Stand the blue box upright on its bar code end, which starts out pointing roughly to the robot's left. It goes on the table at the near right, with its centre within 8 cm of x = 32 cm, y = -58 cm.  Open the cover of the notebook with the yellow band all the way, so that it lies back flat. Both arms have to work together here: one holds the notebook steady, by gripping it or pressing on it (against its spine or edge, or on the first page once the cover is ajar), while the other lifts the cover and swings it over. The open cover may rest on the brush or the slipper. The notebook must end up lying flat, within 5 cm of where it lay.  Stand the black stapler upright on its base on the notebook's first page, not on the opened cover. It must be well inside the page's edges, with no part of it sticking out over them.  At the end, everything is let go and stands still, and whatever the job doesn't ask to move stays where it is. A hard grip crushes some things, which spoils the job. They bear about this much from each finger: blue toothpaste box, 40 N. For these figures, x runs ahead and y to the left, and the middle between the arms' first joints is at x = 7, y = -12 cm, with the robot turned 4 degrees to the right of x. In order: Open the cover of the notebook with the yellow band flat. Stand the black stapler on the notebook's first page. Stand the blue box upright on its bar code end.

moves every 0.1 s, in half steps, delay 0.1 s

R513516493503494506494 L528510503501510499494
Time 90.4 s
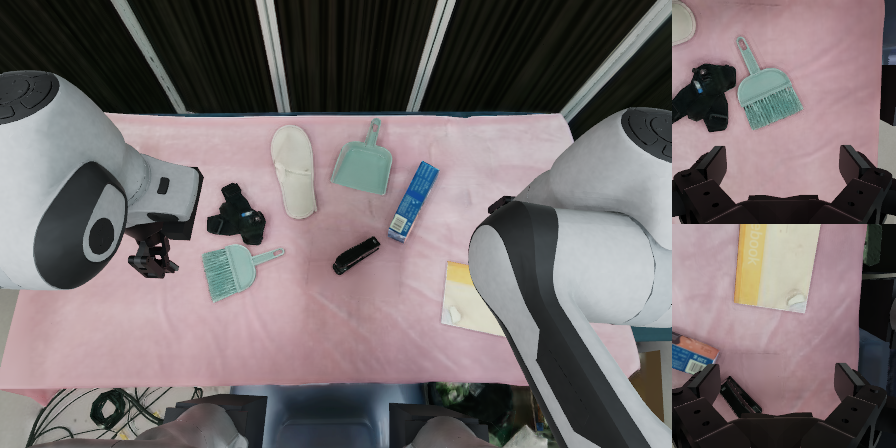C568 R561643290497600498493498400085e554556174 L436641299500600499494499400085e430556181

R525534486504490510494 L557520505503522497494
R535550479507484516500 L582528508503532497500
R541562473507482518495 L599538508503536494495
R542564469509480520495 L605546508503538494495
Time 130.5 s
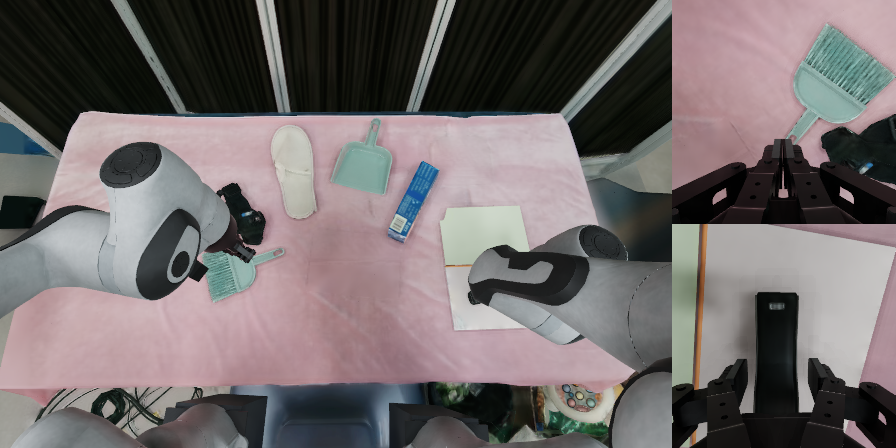C568 R594706291500600500518500402051e562552232 L454671303514599500419511557001e416550204

R500500503500500500505
hold
hold
hold
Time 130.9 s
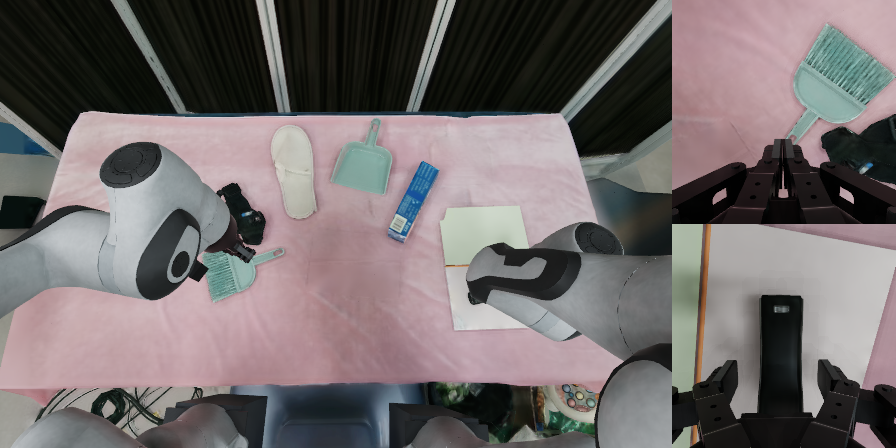C568 R594706291501600500518500402060e561552233 L454671303514599500419511557001e416550204

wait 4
R496464490
R493430484503502503500
R486408489503502506500e586482320
R480392494503502511500e581488307
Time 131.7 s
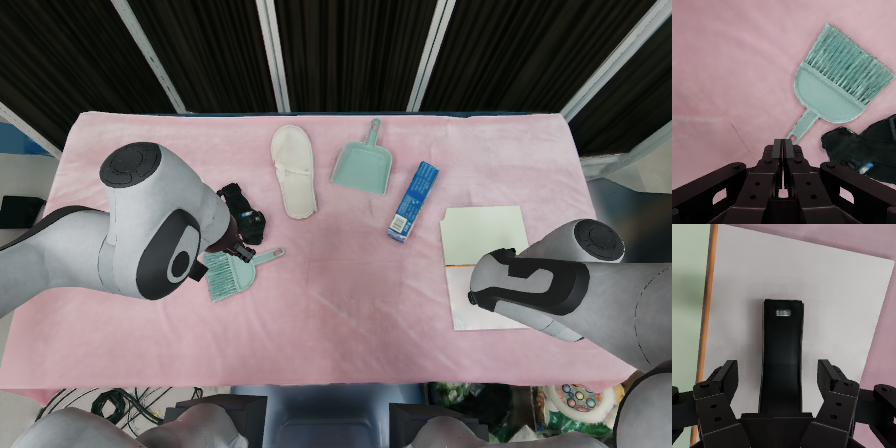C568 R595704292503600499521498402060e564551229 L454671303514599500419511557001e416550204

R469402520501496516500
R462422547496488518500
R469452540494488511500
R468480552487482510506
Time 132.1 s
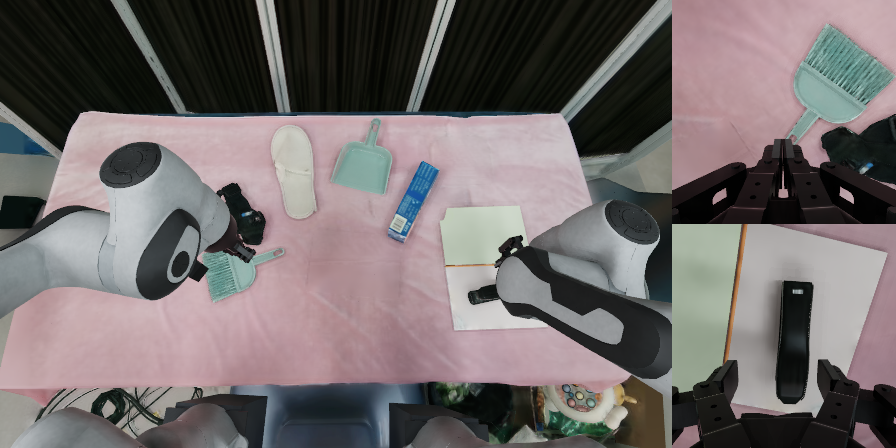C568 R591690295495600500524501403060e572550212 L454671303514599500419511557001e416550204

R466498560484478510506
R469506565483476511500
R475510576480472509500
R479512581479470507500
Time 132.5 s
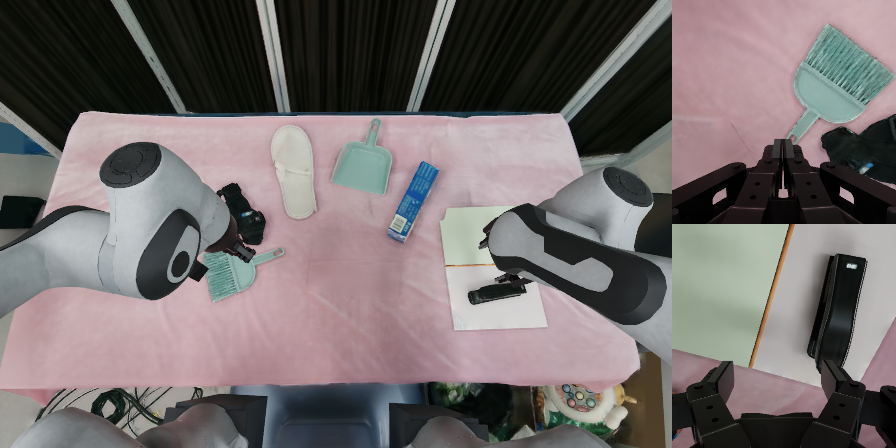C568 R582688304485599497534502406066e569550219 L454671303514599500419511557001e416550204

R483514579480470506500
R483514582479468504506
R479514584480468506506
R478514582479470507500
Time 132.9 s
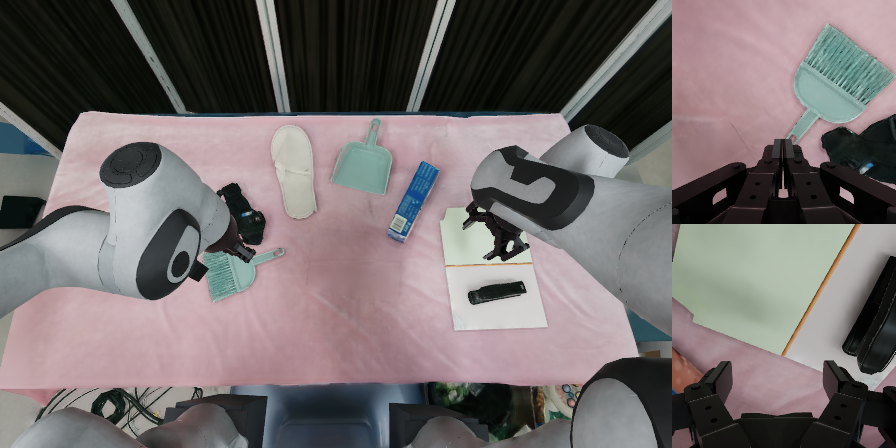C568 R576688316480597488547499412070e556553236 L454671303514599500419511557001e416550204

R476516584480470509500
R479516584479470510500
R479516581480470511500
R479516584479470513507
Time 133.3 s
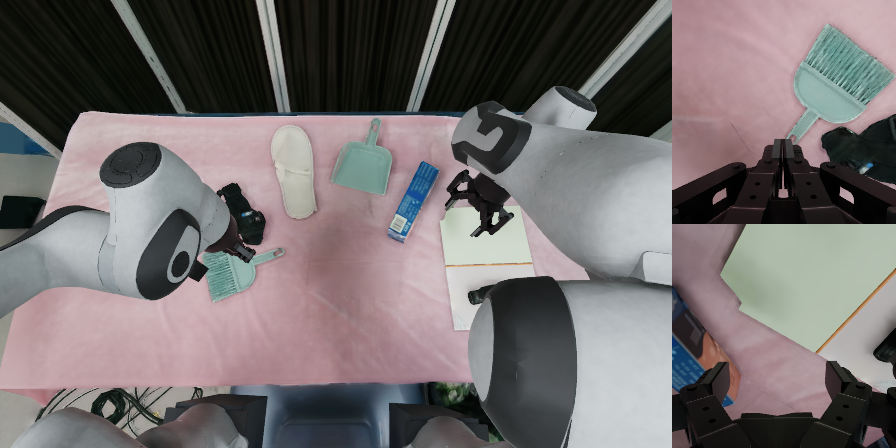C568 R569688328477595479561497420072e547560250 L454671303514599500419511557001e416550204

R476516586480470514507
R478514585480472514500
R478514588480472514500
R478512588482472513500
